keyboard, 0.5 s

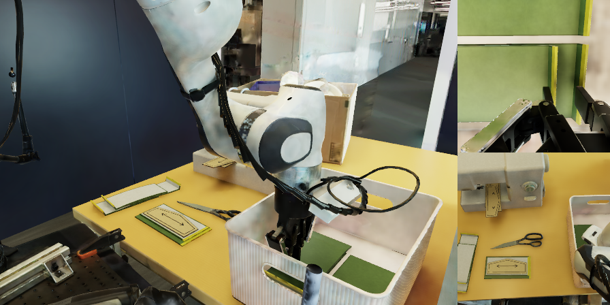R 122 433 574, 0 100 -2, -66 -1 -75, 31. Camera 493, 0 33 94, 100 0 0

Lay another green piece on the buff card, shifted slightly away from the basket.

> f10
